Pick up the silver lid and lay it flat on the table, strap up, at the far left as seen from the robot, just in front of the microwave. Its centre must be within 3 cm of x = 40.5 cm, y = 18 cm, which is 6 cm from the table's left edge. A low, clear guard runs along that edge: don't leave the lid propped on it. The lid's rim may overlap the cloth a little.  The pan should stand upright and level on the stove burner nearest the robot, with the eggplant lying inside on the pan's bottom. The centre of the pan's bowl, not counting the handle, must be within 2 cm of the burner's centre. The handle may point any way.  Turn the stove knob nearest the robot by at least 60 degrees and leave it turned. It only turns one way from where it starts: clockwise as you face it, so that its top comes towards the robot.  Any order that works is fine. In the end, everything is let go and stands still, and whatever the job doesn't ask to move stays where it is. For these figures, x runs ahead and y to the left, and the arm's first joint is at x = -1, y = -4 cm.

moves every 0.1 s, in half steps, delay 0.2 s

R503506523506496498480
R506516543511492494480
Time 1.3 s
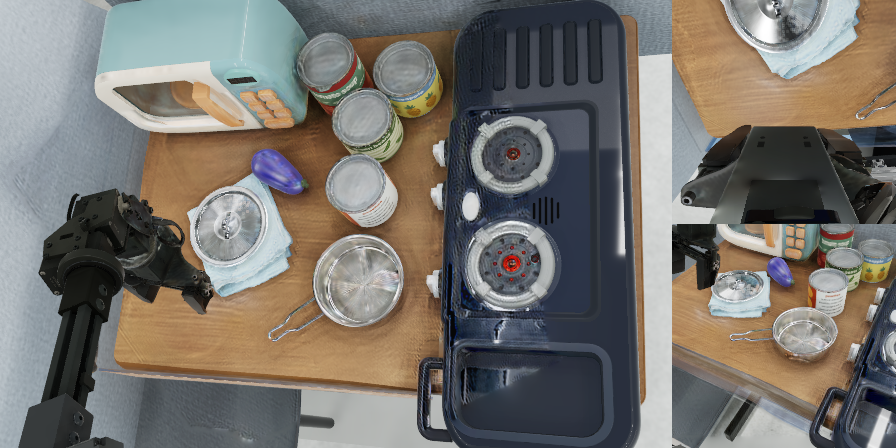C565 R404665288487597478403493524052

R507522558513488494488
R510530561512488493500
R511530563512488493500
R510530561512488493500
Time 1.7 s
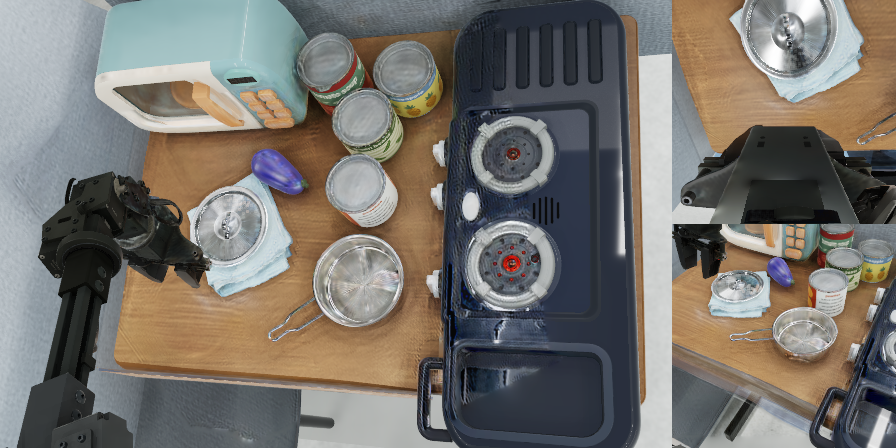C565 R404666296490598485402492517033

R511524537508494494500
R514524530505496493500
R513524536508494494500
R513526538508494494500
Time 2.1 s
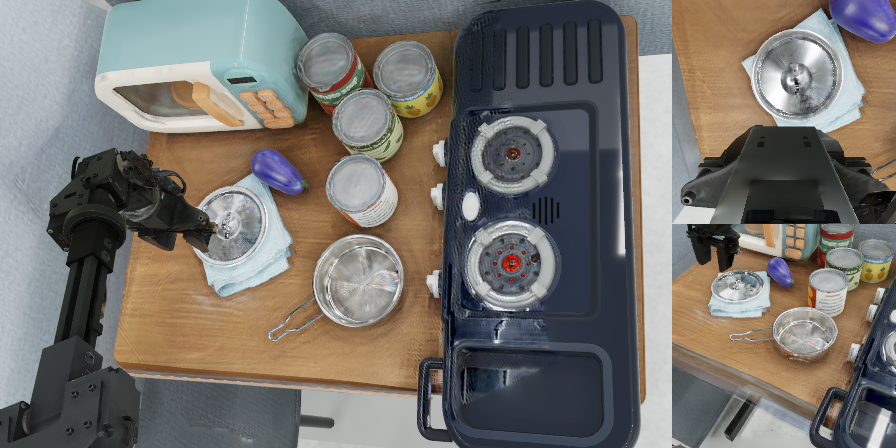C565 R404669306493599492401494510032

R512520521503496495500
R511522511
R510524510503498498500
R510526510
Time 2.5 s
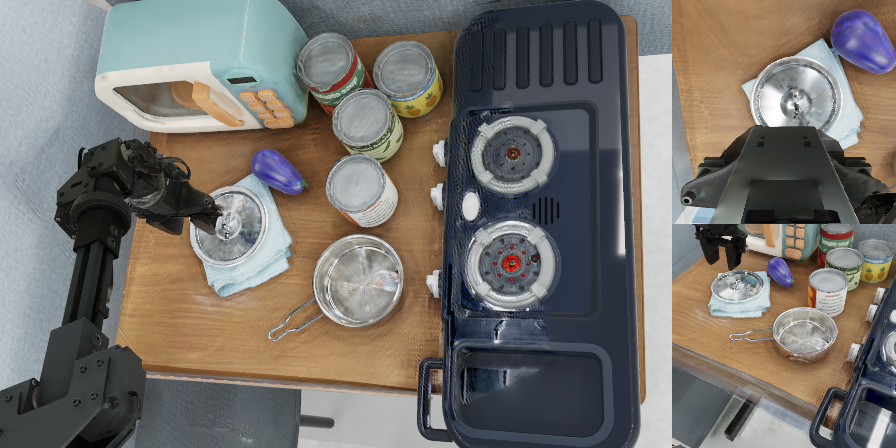C565 R404672311496600496400496506032

R512524506502498496500
R512524506
R512524506
R511526504500498497500
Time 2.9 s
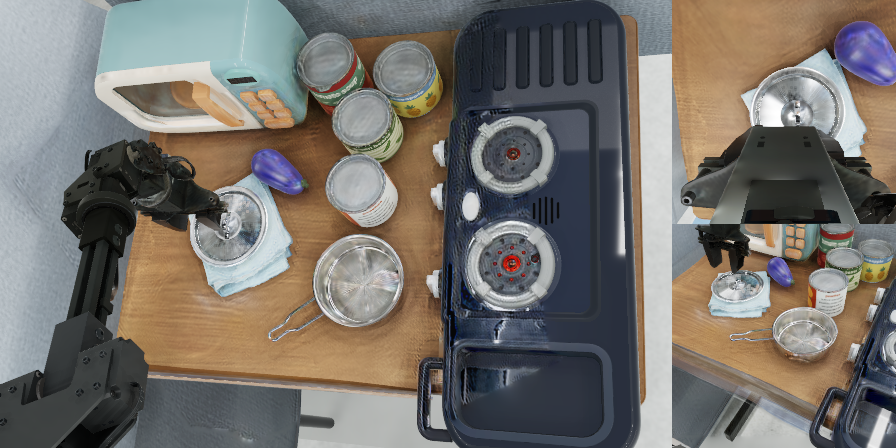C565 R404675313496600499400496505032

R511520504
R511512501
R513510500
R513508500
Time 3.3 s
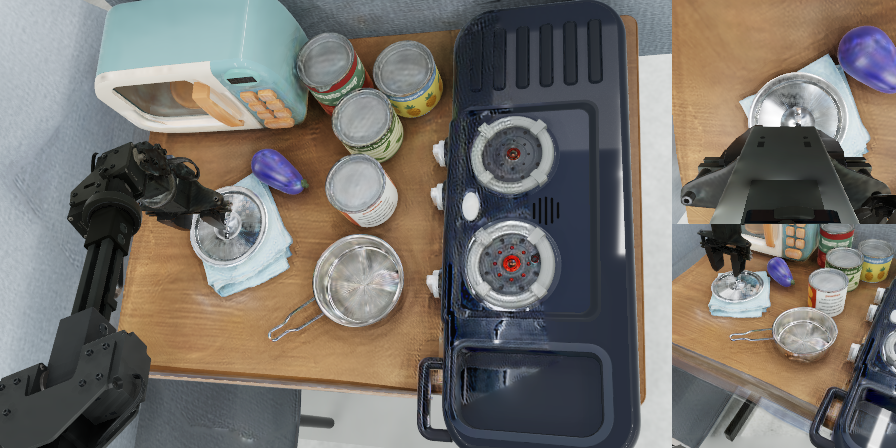C565 R404677314496600500400496503032

R513508500
R512508499
R508508501
R504506499
R502504499
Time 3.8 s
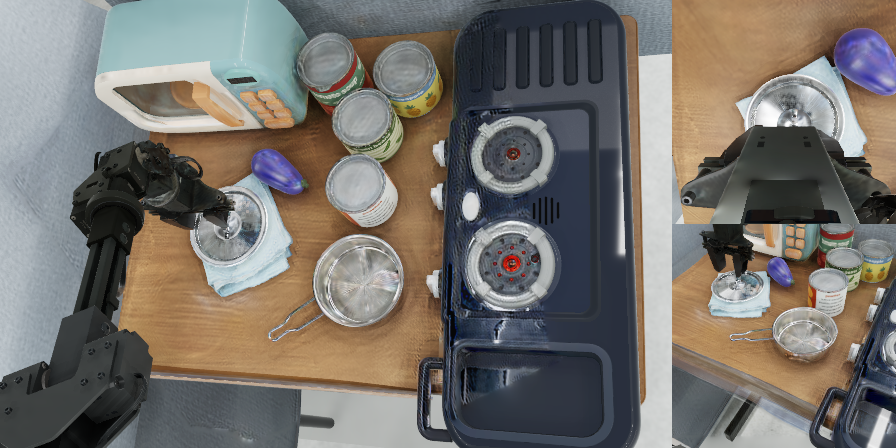C565 R405677314497600500400497503032

hold
hold
R503514500
R503524500
R503528500
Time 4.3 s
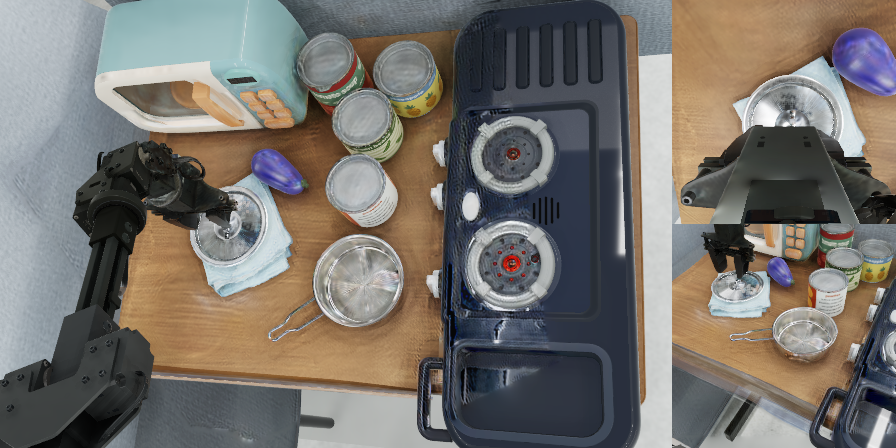C565 R405678314497600501400497503032

R502518499
R502514499
R500514500
R500516500
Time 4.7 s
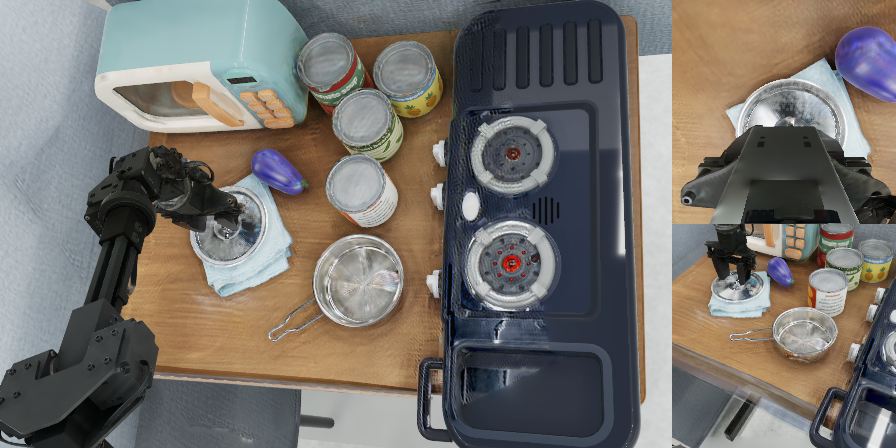C565 R406682314497600500400497504032

R502516499
R502516499
R502514499
R502512496
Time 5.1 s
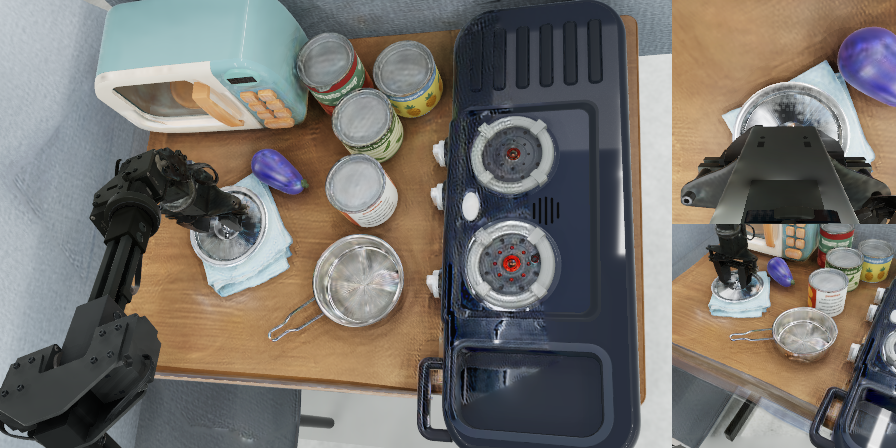C565 R406684315497600501400497503032

R500512497
R501512494
R501512494
R500510497
R501512494
R501510494
R500510497
R500508497
R500506497499500498468
R500506497498500497468
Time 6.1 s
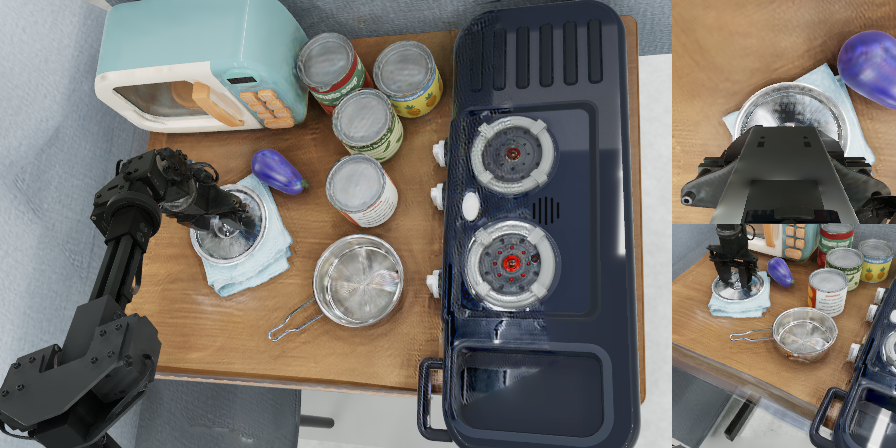C565 R406684315497600502400497503032

R498508497497500500481
R495508494
R495506494
R496506495
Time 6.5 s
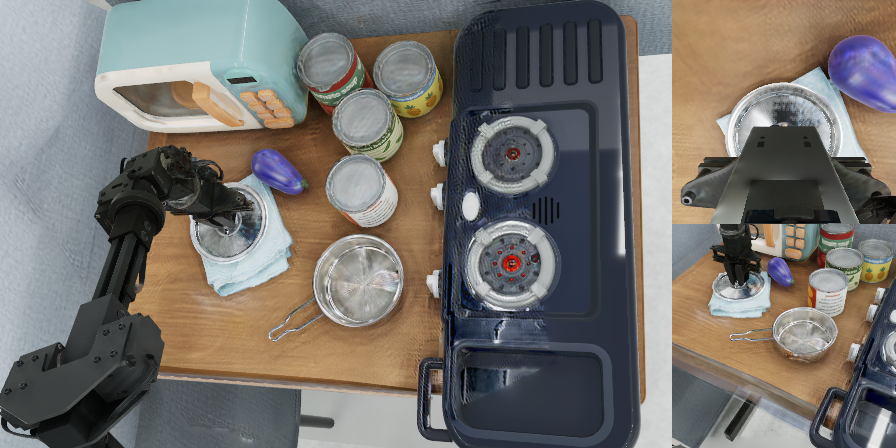C565 R407684316498600503400498504005

R494480499
R493452501
R481436512
R468424528
R470438529508500501495
R480462513507500502495
R487476503
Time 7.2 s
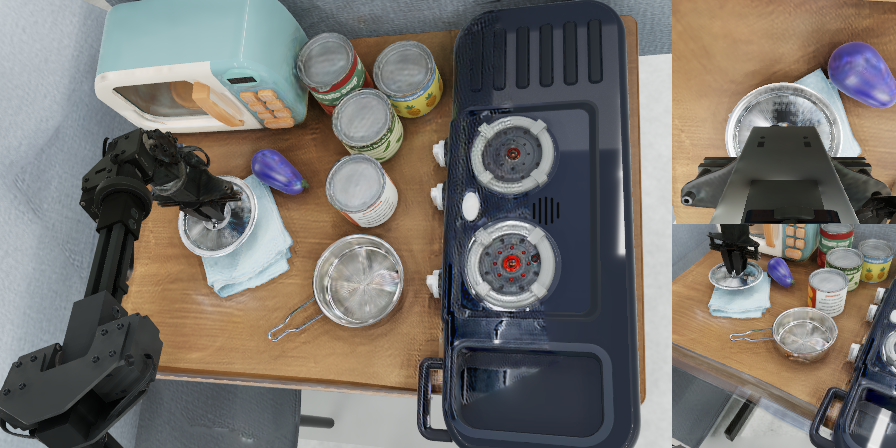C565 R406678317499600498400499503005

R492476503
R492476503
R492476506
R492480503
R495486504
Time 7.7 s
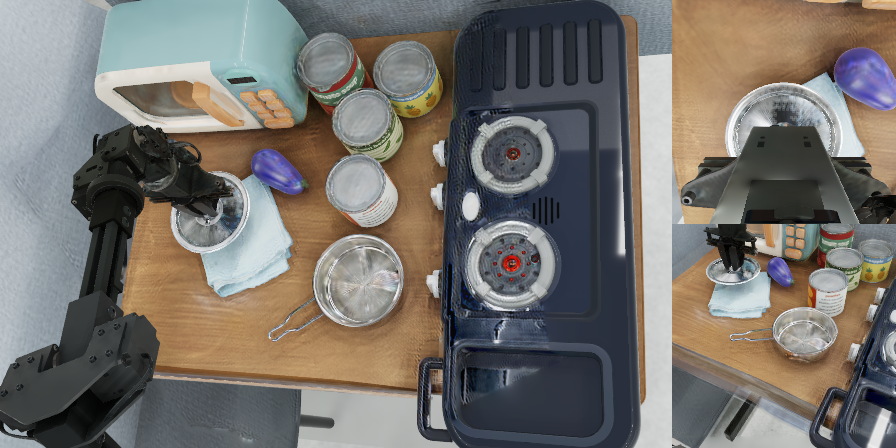C565 R404677317499600498400499503005

R498492501
R498492501
R498494501
R498494501
hold
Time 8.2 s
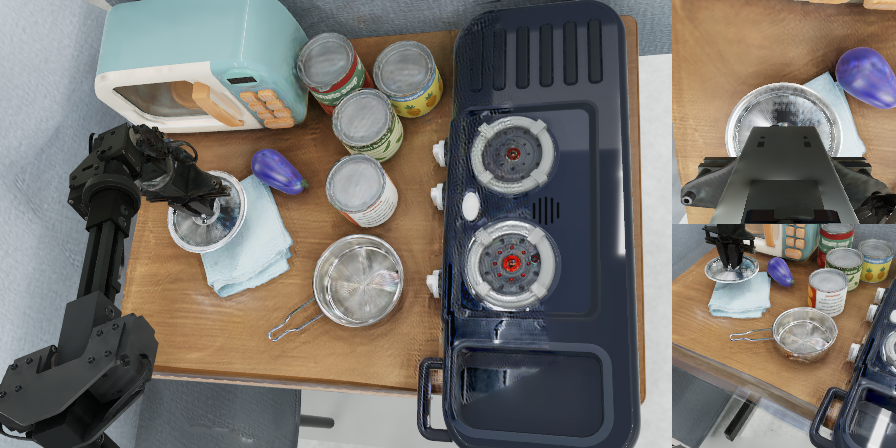C565 R404676318499600498400499503005

hold
hold
hold
R484504518
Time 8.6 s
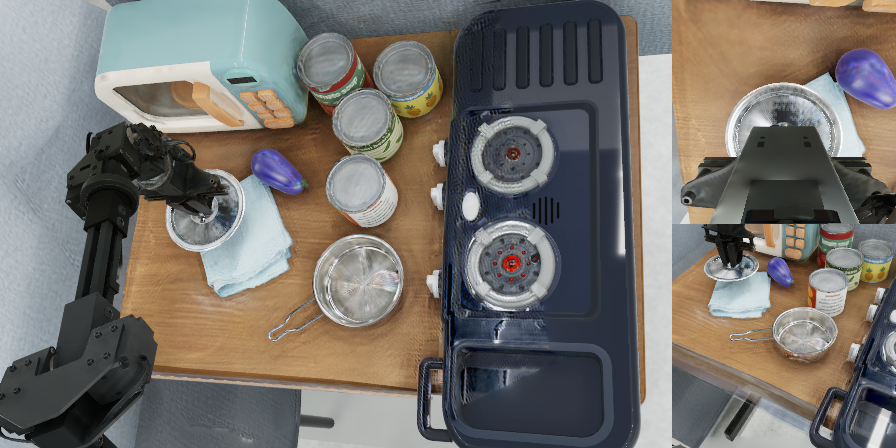C565 R404676318499600499400499503005

R466506534
R452514543
R450528537493498498495
R452534536
R456536535
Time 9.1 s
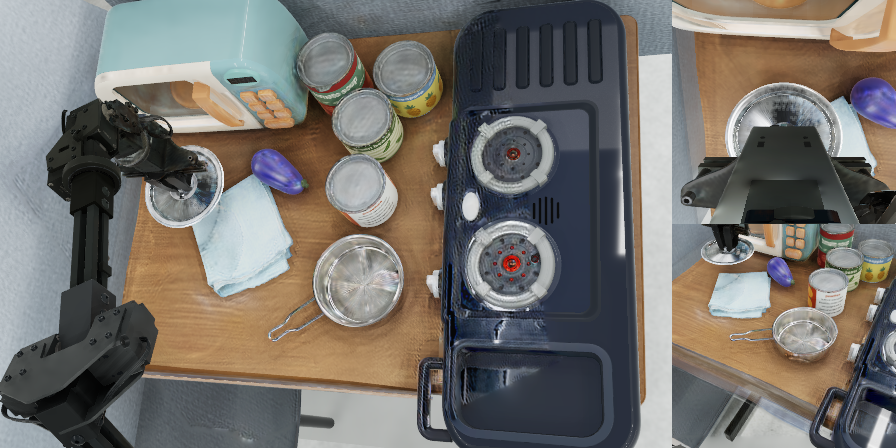C565 R397672325498600502400498504005

R472534520
R483542508
R489544506
R489542506
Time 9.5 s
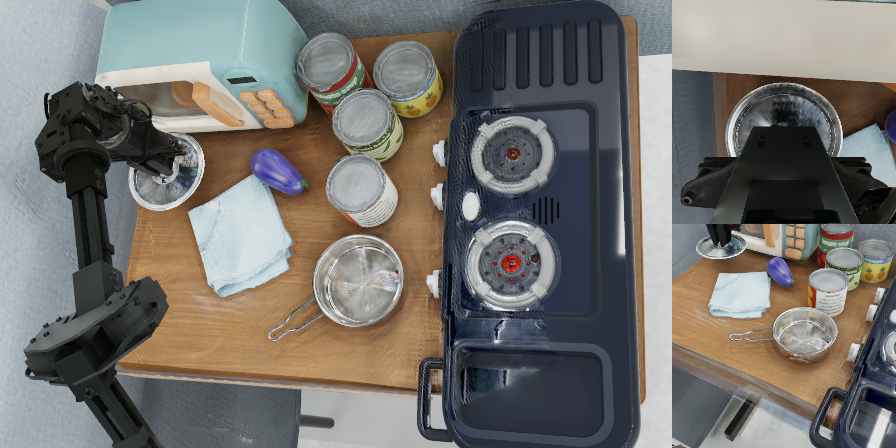C565 R390676331498600501400498503005

R493534501
R499530498
R500526497
R499528498
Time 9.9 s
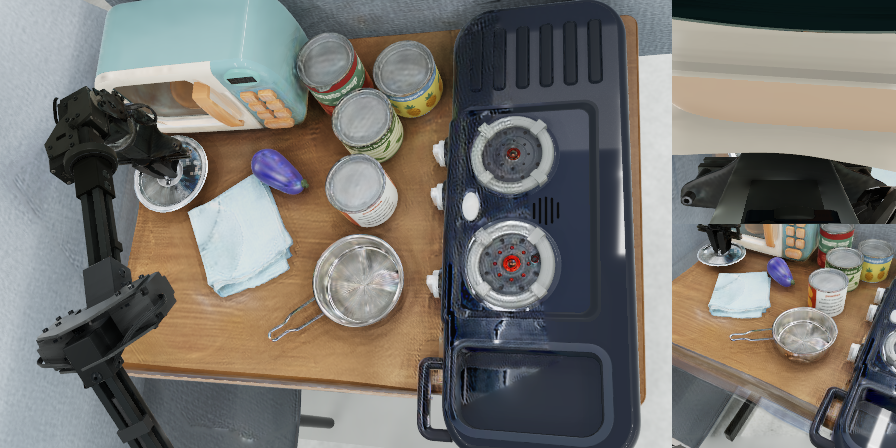C565 R389681332498600500400498503005

R502530499
R502530499
R502530499
R502526499
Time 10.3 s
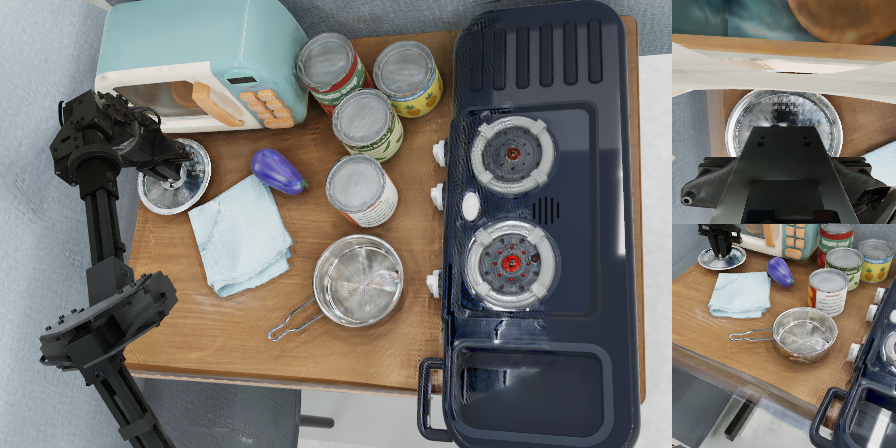C565 R389683332498600500400498503005

R503520498
R502516499
R500514497
R502514499
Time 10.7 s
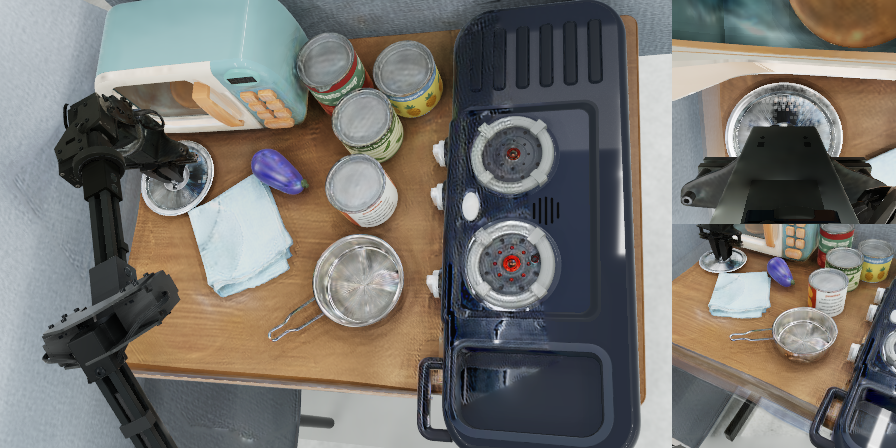C565 R388685333498600500400498503005

R502514499
R500512497
R500508497
R502508499
R500506497
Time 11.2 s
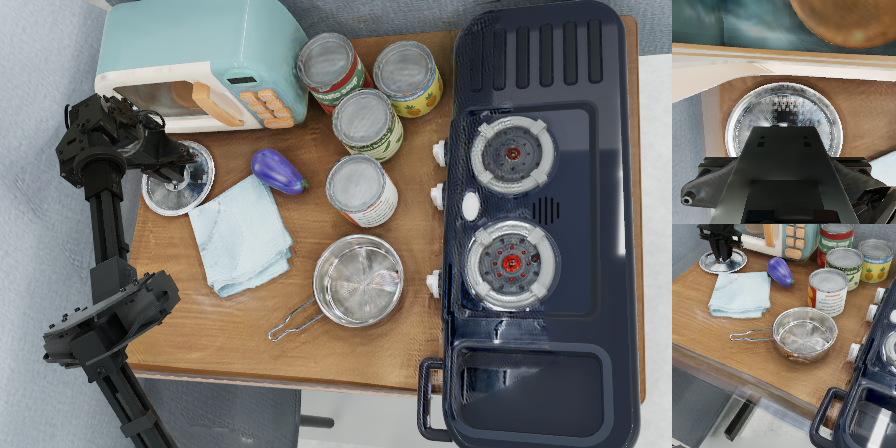C565 R388685333498600500400498503005

R502506499
R500504497
R502506499
R502504499
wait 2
R500502497500500500526
R502502499500502500526
R500500500500500500520
R503500500
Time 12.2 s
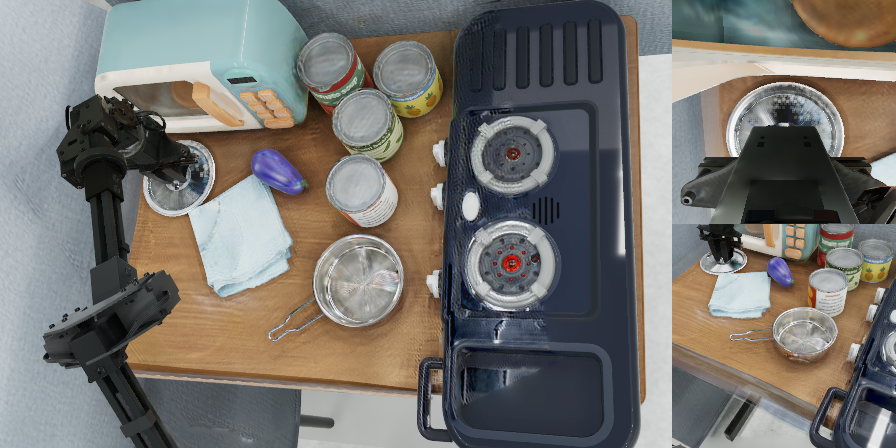C565 R388686333498600500400498503019

hold
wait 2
R503472500
R503448500
R506426498503504500500
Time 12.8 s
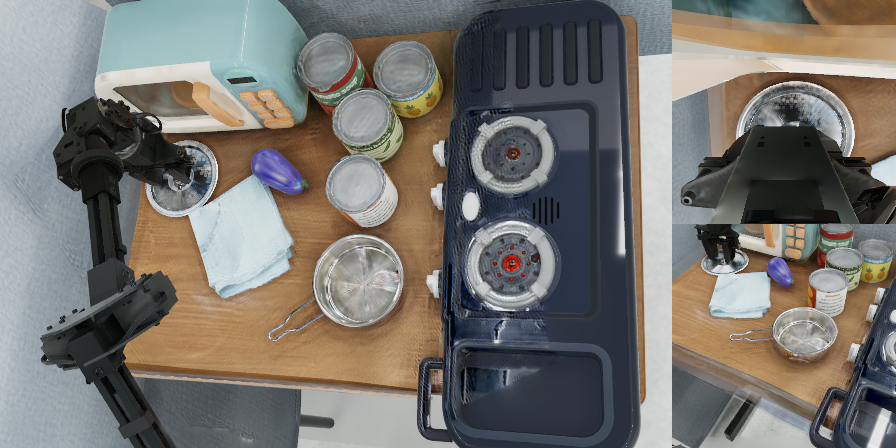C565 R387686332498600500400498502030

R508412501506508501500
R525412490507510502500
R542428479507510502500
R557446473508512504500
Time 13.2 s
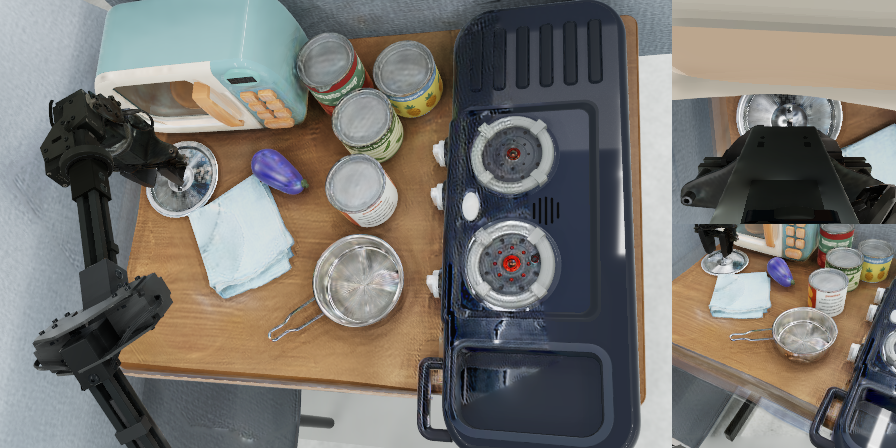C565 R389679329500600496400500505030

R563458473508512504500
R565466469507512502500
R565468469508512501500
R564470468510512503500
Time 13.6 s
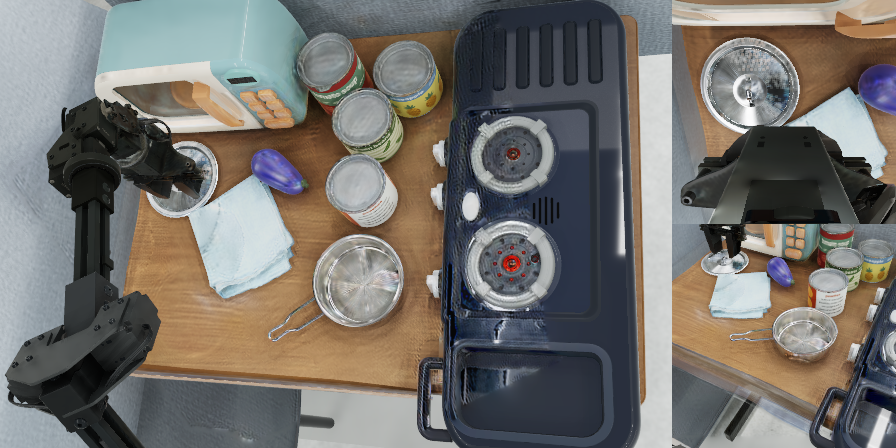C565 R399675322500600495401500511030

R562470469510510503500
R565472469507510502500
R563472470507510502500
R565476469508510501500
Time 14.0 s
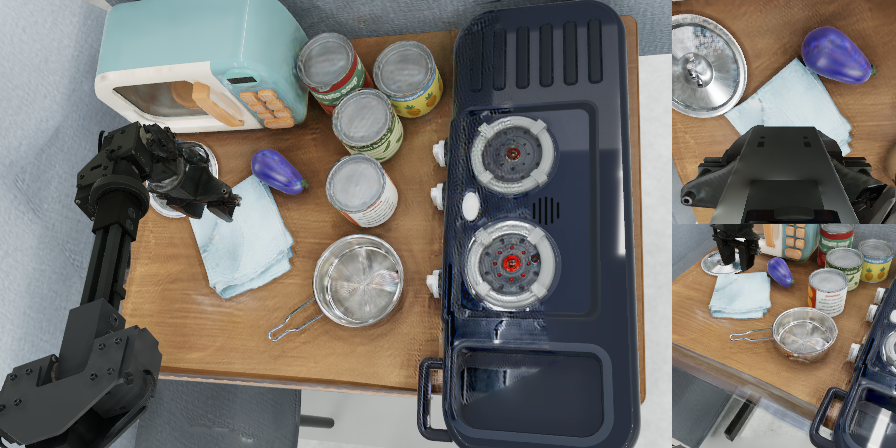C565 R410674314499600495402500519030

R565476469508510501500
R565476469508510501500
R565476469508510501500
R545478482508506501500
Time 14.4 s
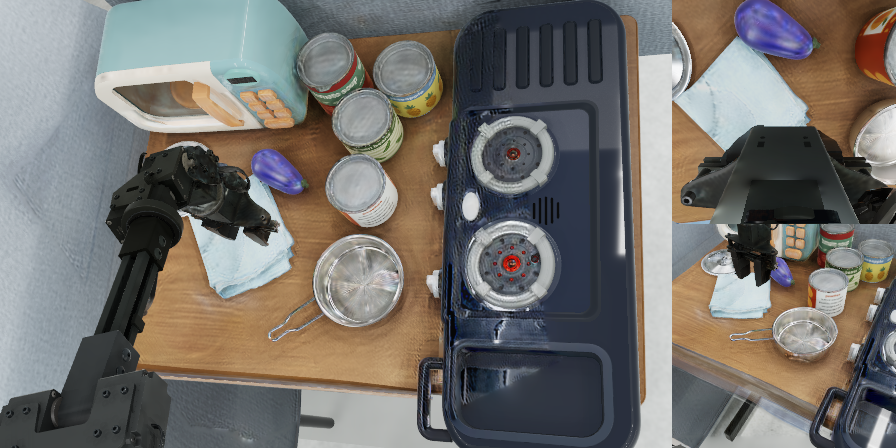C565 R421673306499600495403500526030

R538482487508506501500
R537486486507506499500
R538486483507506499500
R528484493508502501500
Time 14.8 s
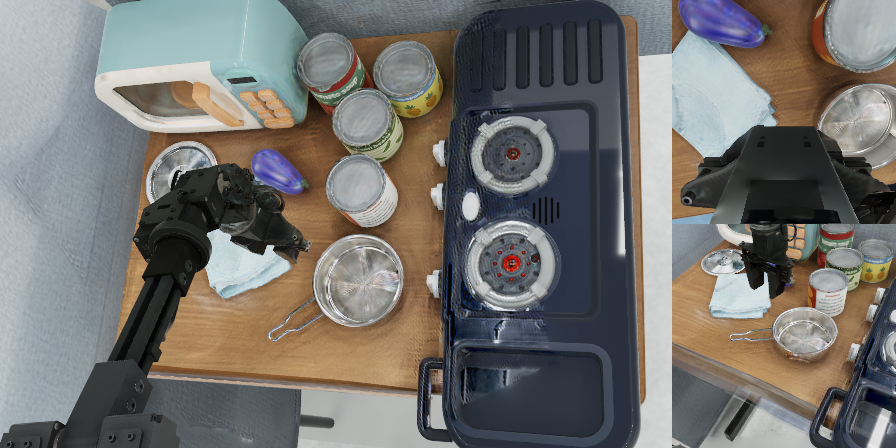C565 R430673301499600496405500530030

R520492499508502501500
R516500500507502499500
R512502499
R511502501
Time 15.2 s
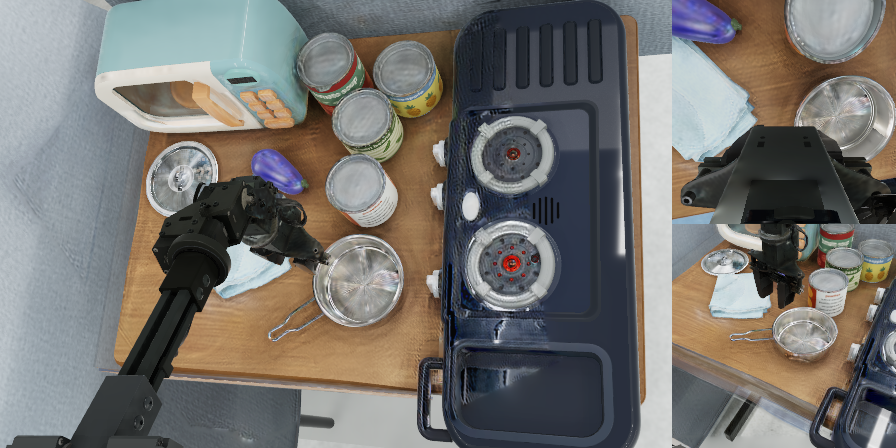C565 R434674298499600497406500533030

R511502501
R510502503
R510502503506502501500
R507500502
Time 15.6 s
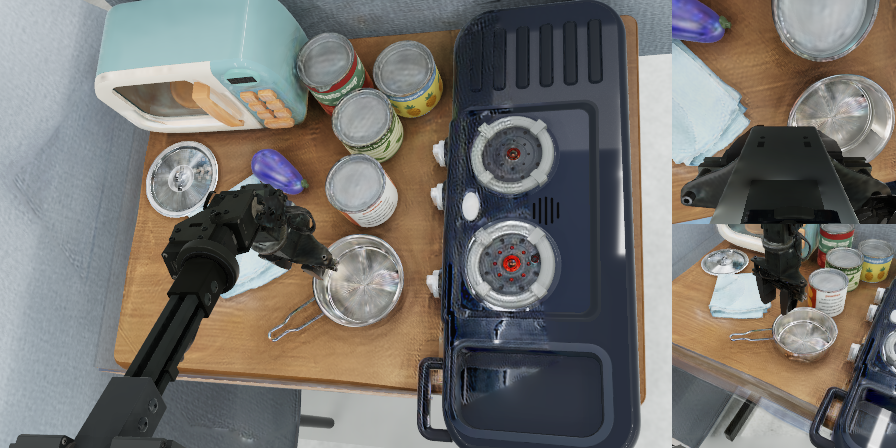C565 R436675298499600498406499534030

R507496502
R504492505
R502492506
R504492505
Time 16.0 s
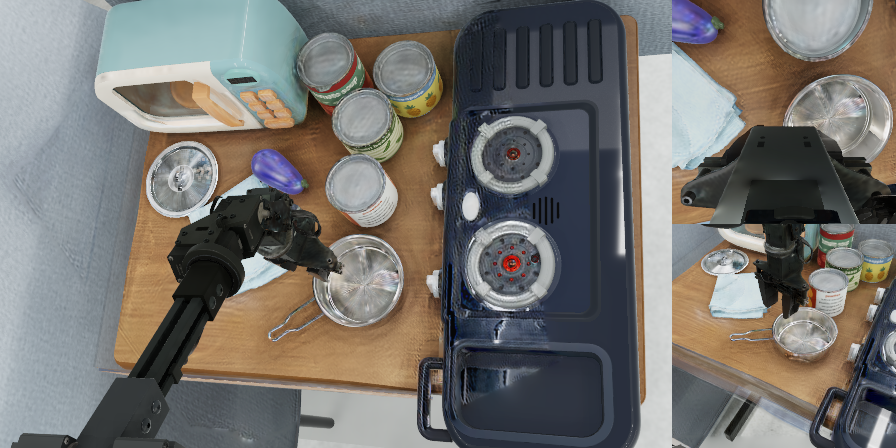C565 R437676297499600499406499535030

R504492505
R502494503
R501494504
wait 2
R500512503
R500524503
R500528500
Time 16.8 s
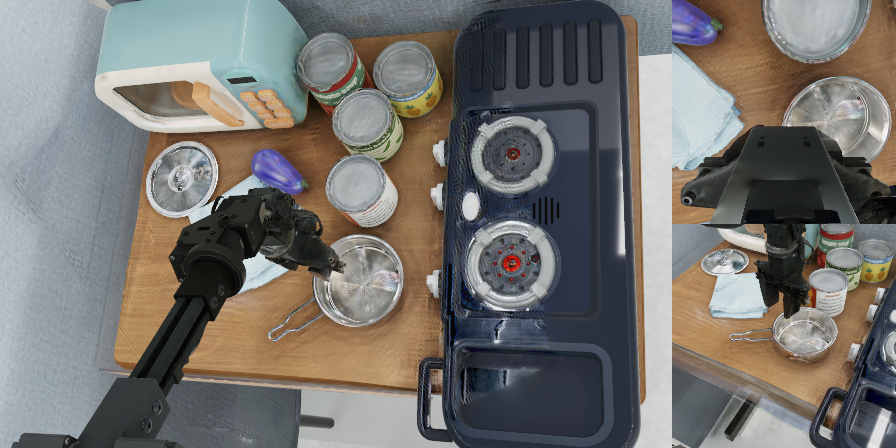C565 R437676298499600500406499534030

R499522496
R498520497
R499520498
R500522497
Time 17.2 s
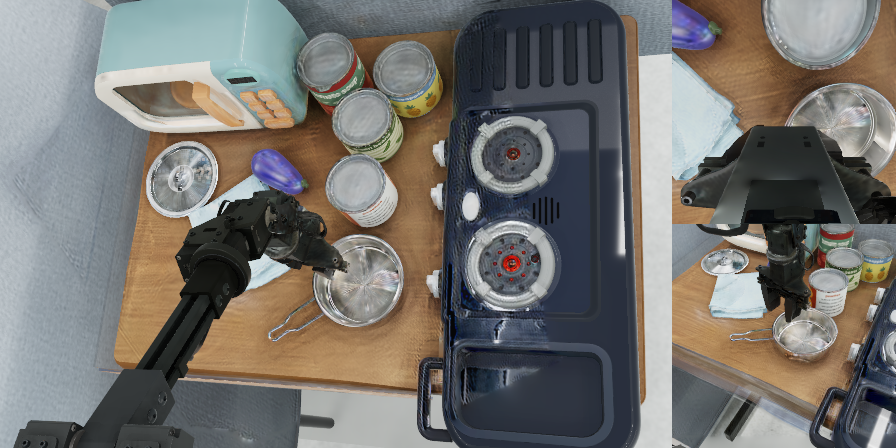C565 R437679299499600502406498534030

R498520497
R498520497
R498520497
R499514498
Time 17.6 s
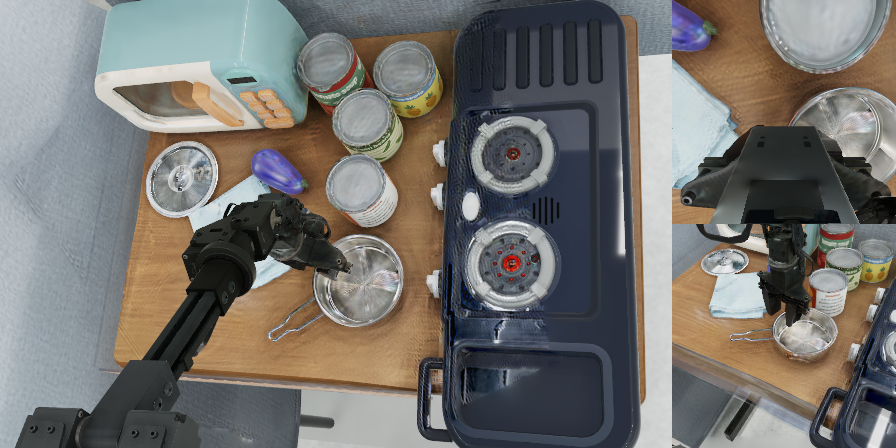C565 R437682299499600502406498534030

R499508498
R499504498
R499504498
R498504497
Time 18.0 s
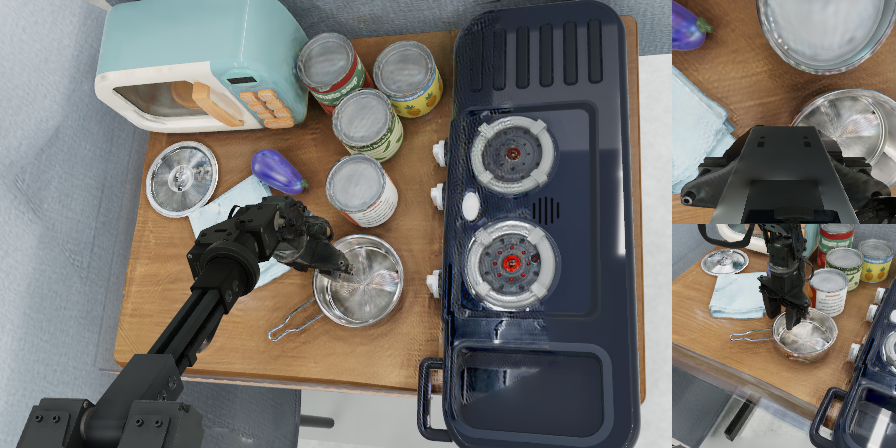C565 R437684299499600501406499534030

R499504498
hold
R499502498499500498469
R500500500500500500469
R498500501500500500482
R499500498500498500492
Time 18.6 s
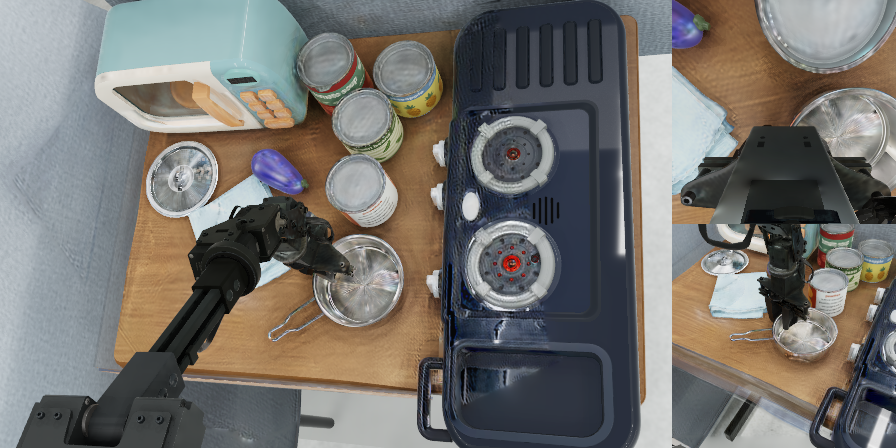C565 R437684299499600501406499534013

R500500500500498500492
R500500500500500500492
R498474501
R500452500
R504434499
R511422507
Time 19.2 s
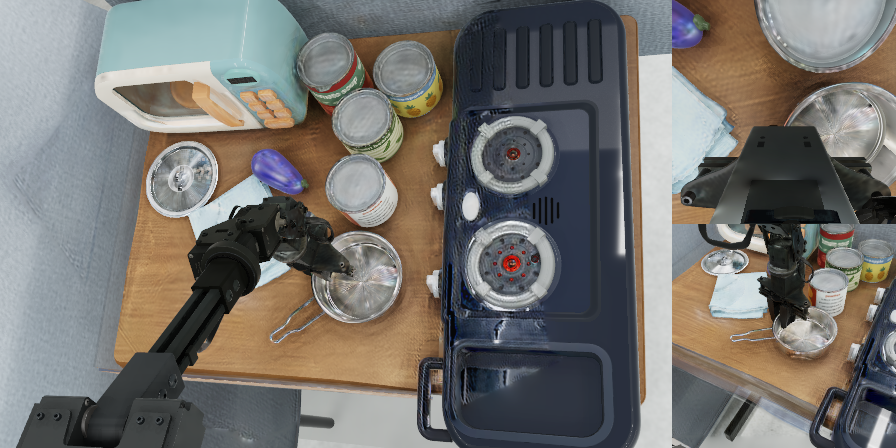C565 R437684298499600499406499534008

R519418511507500499492
R526420507506500498492
R521446507
R512472506504504499492
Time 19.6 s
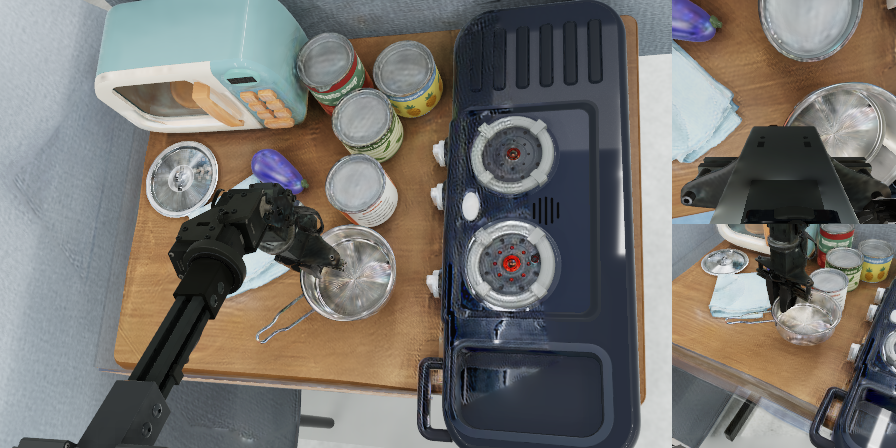C565 R438673297498600497406500533008

R507486502
R504486502
R505486503
R504488502
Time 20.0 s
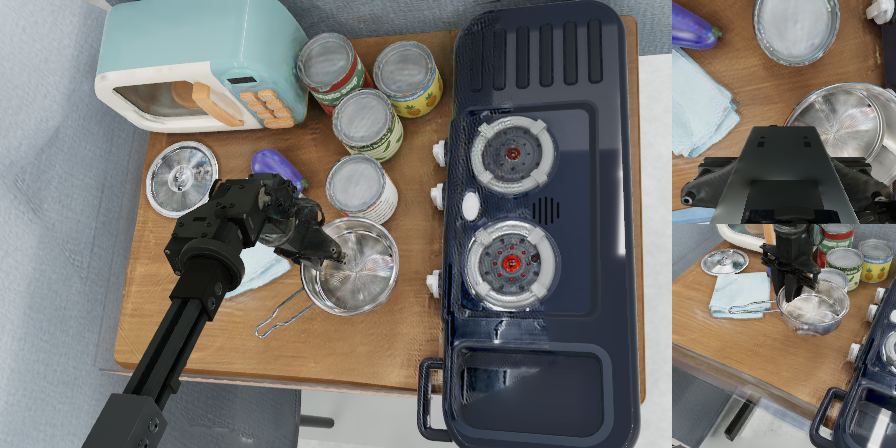C565 R440669297498600498406499534008

R502490503
R501494502
R501496502
hold
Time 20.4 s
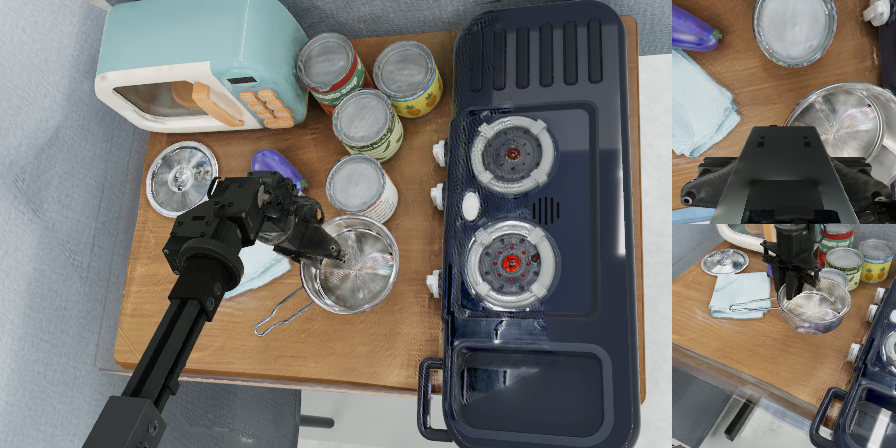C565 R440668298498600498406499534008

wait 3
R523498494500484500492
R547498488500468500492
R563498483500466500492
R568500479500466500492
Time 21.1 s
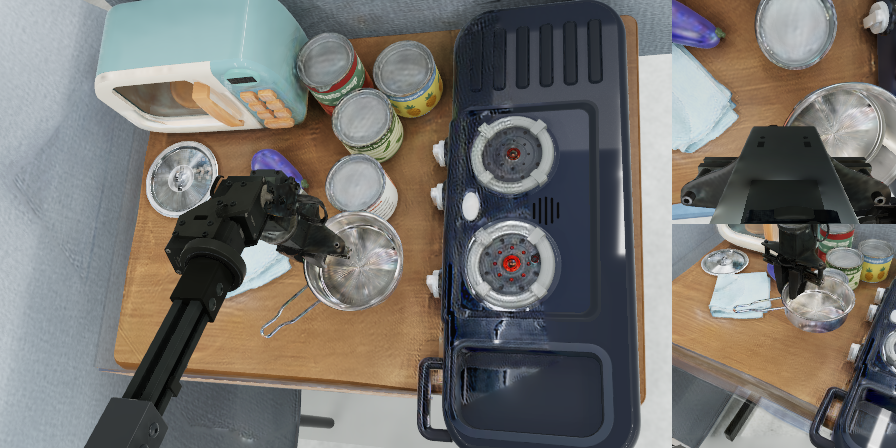C565 R442667298499600499403499525008

R568500479500466500492
R567502478498466501492
R565502479498466501492
R567502478497468500492
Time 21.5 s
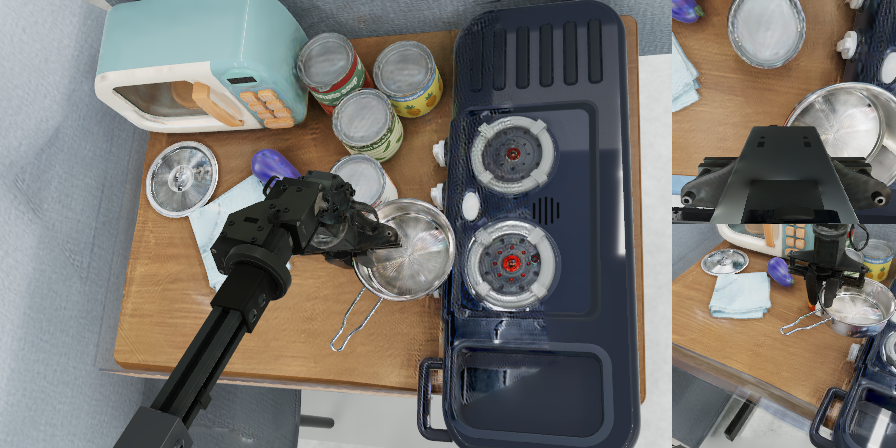C565 R454666296499600500400499497008

R565504479498468501492
R565502482498466501492
R543504487498482501492
R537508489498486501492
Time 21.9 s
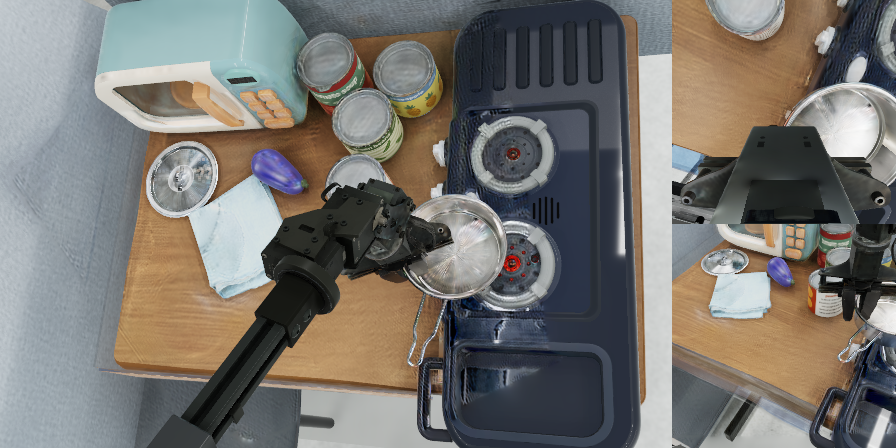C565 R466665292500600500405500469008

R535514490498478501492
R535516490498480501492
R525514493498490501492
R515520496498496501492
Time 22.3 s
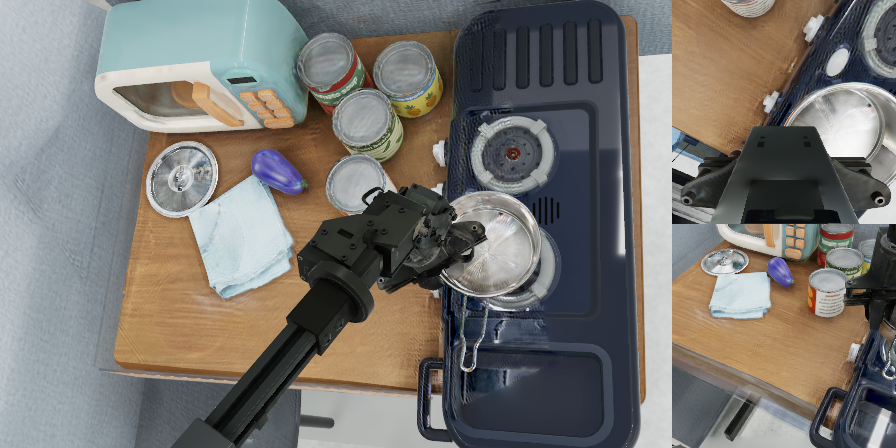C565 R473665290501600500411500455008

R507526499
R504528499498496501492
R504526499
R503526498498496501492
